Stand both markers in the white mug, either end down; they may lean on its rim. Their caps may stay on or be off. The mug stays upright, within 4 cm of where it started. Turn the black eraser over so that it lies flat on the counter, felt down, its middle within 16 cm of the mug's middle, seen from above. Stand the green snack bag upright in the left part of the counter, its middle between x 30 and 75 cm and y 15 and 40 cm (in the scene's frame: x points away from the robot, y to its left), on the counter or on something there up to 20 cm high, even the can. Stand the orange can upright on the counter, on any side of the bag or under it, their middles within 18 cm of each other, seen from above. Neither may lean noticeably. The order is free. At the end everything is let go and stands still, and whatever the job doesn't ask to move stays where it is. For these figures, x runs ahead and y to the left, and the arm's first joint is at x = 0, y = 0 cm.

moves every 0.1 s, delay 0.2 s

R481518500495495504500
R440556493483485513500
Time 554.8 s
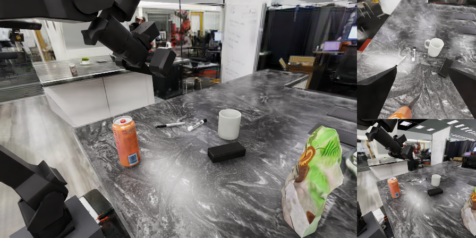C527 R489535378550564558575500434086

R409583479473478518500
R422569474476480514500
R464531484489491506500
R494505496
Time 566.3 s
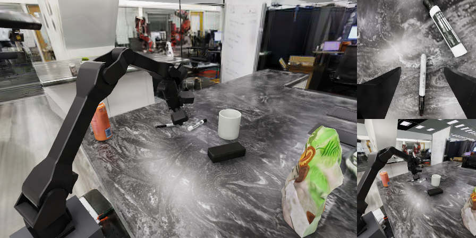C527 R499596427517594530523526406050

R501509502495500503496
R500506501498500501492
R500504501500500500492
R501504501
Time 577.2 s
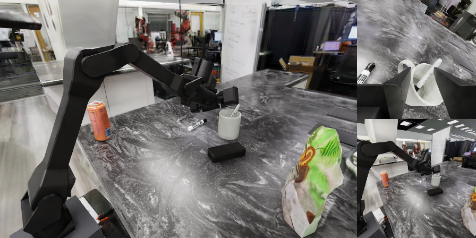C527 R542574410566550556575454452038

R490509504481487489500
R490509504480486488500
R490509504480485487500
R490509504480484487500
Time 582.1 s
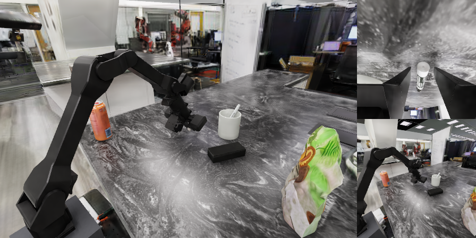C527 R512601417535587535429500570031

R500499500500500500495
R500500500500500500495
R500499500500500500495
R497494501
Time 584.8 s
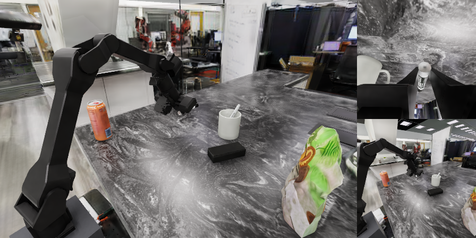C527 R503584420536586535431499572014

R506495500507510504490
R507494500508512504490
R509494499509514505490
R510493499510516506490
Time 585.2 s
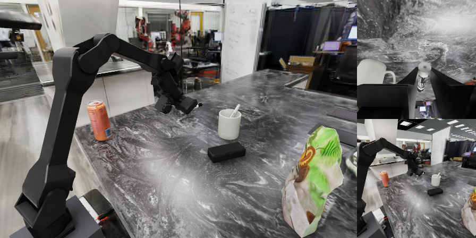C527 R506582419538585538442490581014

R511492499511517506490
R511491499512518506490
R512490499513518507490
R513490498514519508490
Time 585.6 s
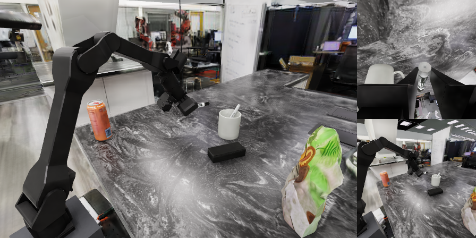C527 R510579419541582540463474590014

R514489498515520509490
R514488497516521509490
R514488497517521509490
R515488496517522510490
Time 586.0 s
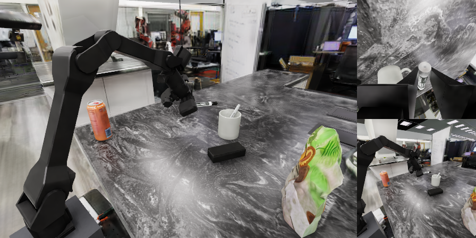C527 R515575418544579543490457590014

R515488496518522510490
R515486496519522510490
R515487495519522511490
R515486495519521511490
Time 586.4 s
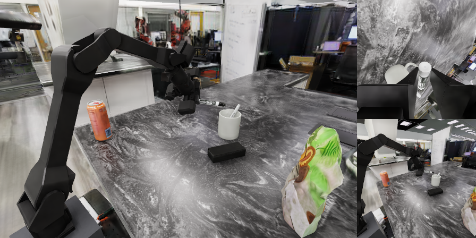C527 R521570417549574547523438575014

R515486494520521511490
R515486494520520511490
R515486494520520512490
R514486494521520512490
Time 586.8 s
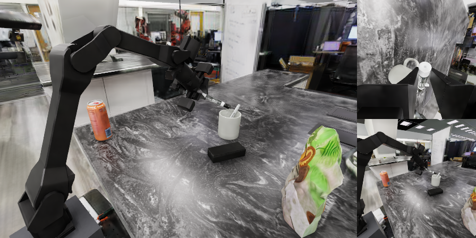C527 R527565415554568550551427545014

R514485494521519511490
R514485493520518510490
R513487493520517511490
R512486493520516511490
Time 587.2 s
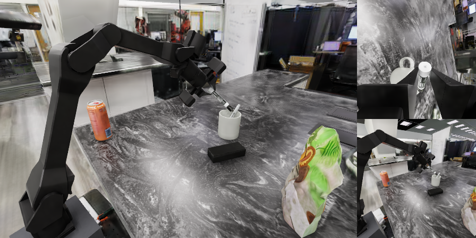C527 R533559412559562552571430502014

R511487493519515510490
R511487493518514509490
R511487494518513509490
R510489494517512508490
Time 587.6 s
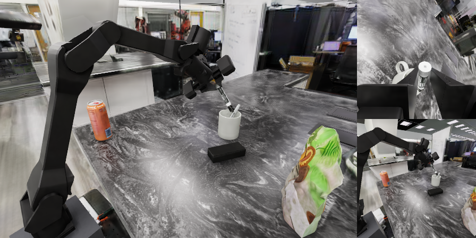C527 R538554410563556553576444468014

R509488494516511508490
R507489494515510507490
R507490495513509507490
R506492495512507506490
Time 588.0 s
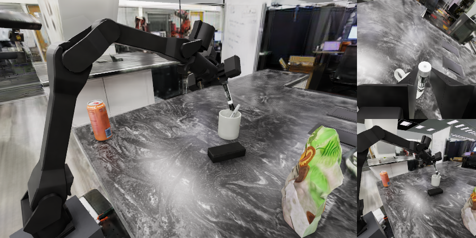C527 R542550408566552554575460447014

R505493496510506505490
R504496497508505504490
R504495497507504503490
R503497498505503502490
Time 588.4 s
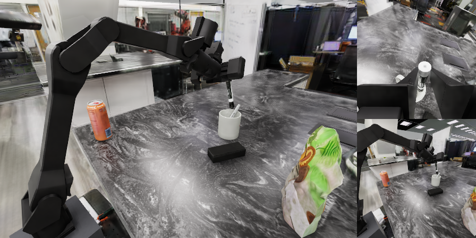C527 R544547406568549555571475434014

R501498499503502501490
hold
hold
hold
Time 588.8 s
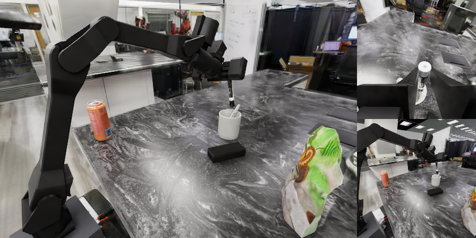C527 R545546405569547555568481430014

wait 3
R501506499
R503511498
R502511499
R503511499
R502513499
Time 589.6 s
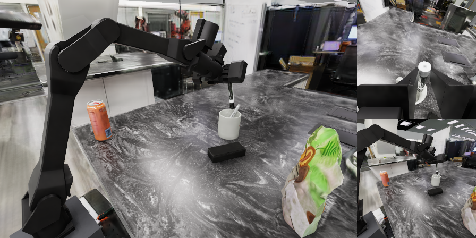C527 R546548404570547554568481429014

R503511498
R502512499
R502513500
R501516500
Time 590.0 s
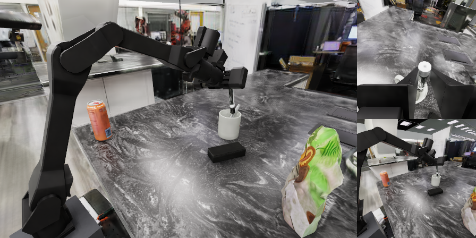C527 R546553404570547554568481429014

R501514499
R501513500
R502515500
R501516500
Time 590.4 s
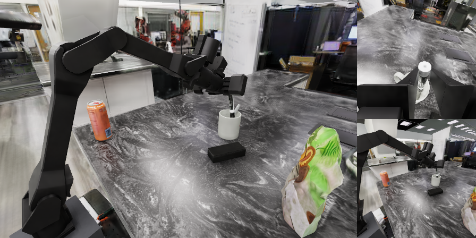C527 R546557404570547554568481429014

R501513500
R501513500
R502514500
R502517499
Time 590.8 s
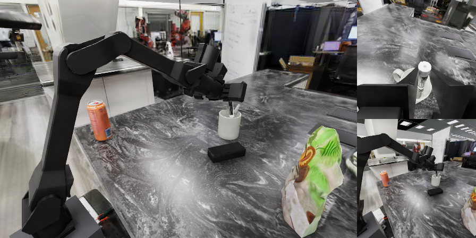C527 R547563404570547554568481429014

R501514499
R501512499
R501512500
R502513500
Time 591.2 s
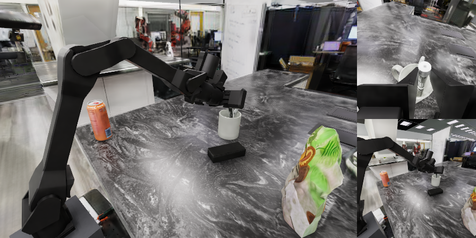C527 R547568403570547554568481429014

R501512500
R501510500
R500506500
R500506500
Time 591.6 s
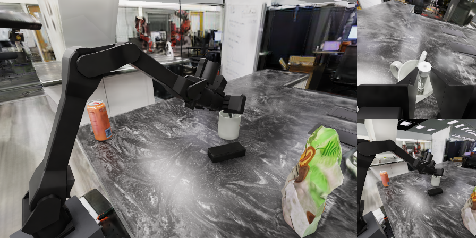C527 R547572403570547554568481429014

R500504500500500500519
R501502500500500500519
R500501500500500501516
hold
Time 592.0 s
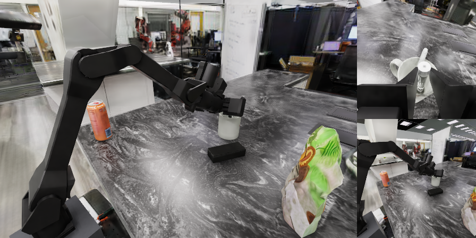C527 R547574403570547554568481429025

hold
hold
hold
hold
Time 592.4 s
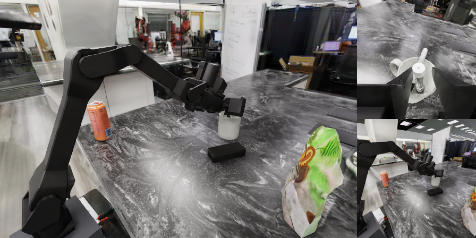C527 R548574403569547554568481429031

R498495499
R496489497
R496489496
R495490496500500499540
R493490495500500500540
R494492495500500500531
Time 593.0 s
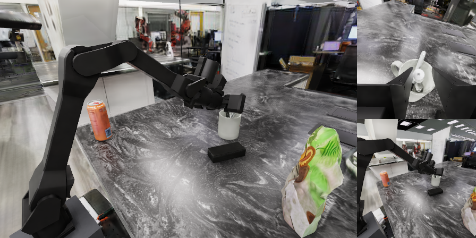C527 R546571402569547555568481429038

R497495497500500500509
hold
hold
hold
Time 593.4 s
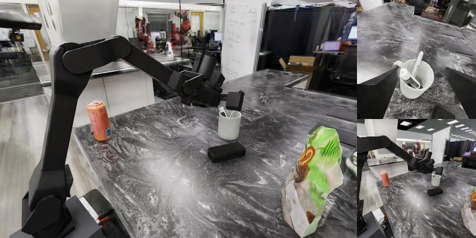C527 R545568401570547555568481429075

hold
R498505494500503503500
R493520477501510510500
R486536455502520518500
R479546439502528521500
R473546435501530520500
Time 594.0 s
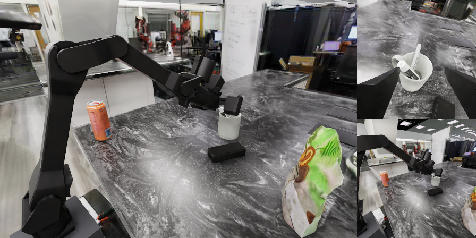C527 R541575392570555546560490421075

R473538442501527516500
R481524461500518510500
R492510484500508504500
R498501496
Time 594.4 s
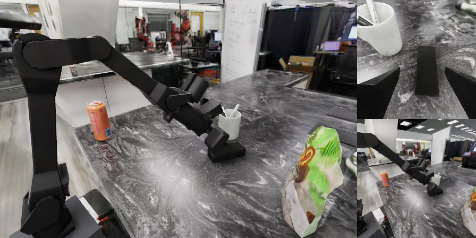C527 R532588371569569522531499405075

R500499500
hold
hold
hold
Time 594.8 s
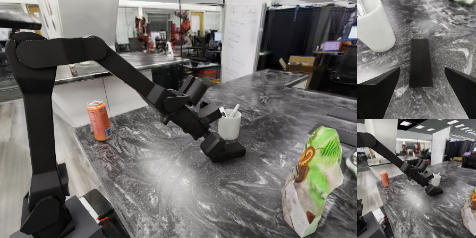C527 R531589369569570519527499404075

hold
R500506500
R499512501
R499511501
R499511501500499500500
R499513500
R499511500
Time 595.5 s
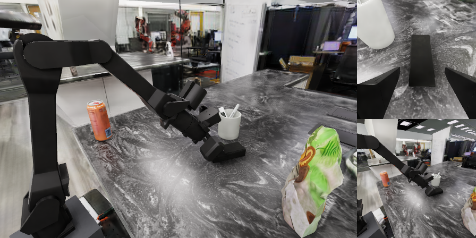C527 R531593369569570519528499404075

R500511501
R501512501
R500511500
R499507500
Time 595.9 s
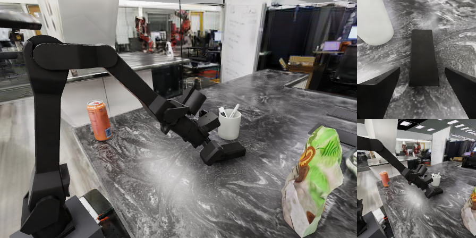C527 R530597369569570520528500404075

R499505500
R500503500500499500495
R500501499500499500495
R500500500500500500492
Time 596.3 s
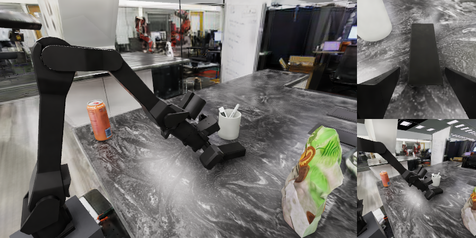C527 R530600369568570520528499404074

R500500500500500500492
R500500501500500500492
R500501500500500500492
R500500500500500500492
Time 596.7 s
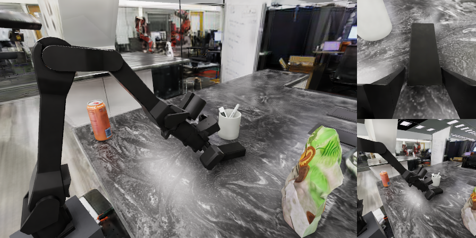C527 R530600369568570520529499404058

R500500499500500500492
R500500500500500500492
R499501500500500501492
R500499501500500500492
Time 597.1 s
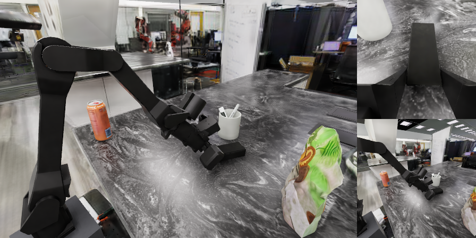C527 R530600369568570520529499404046

R500500500500500500492
R500500500500500500495
R500500499500500500492
R500501500500500500495
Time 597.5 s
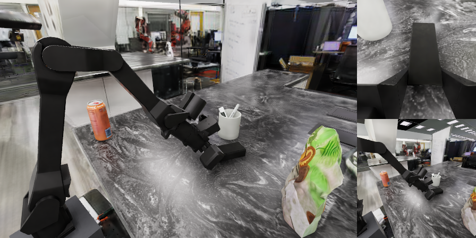C527 R530600369568570520529499404043

R500500500500500500495
R500493500503500495506
R500487500506500490500
R500488500506500491500
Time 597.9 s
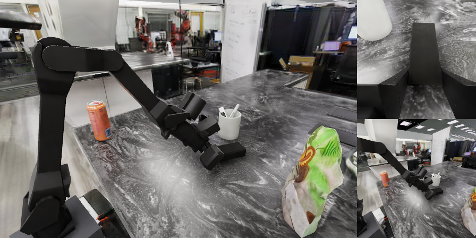C527 R530600369569569521529500404043

R500487500506500490500
R500486499507500489500
R500488499505500490500
R500487500505500490500
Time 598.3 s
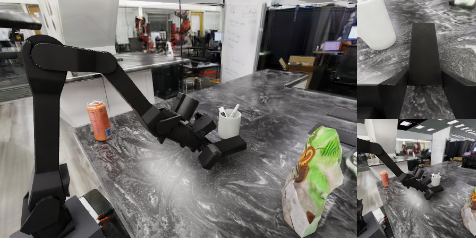C527 R530595369577558526529504404043

R500485500507500489500
R500487500506500491500
R500487500506500490500
R500486500506500488500
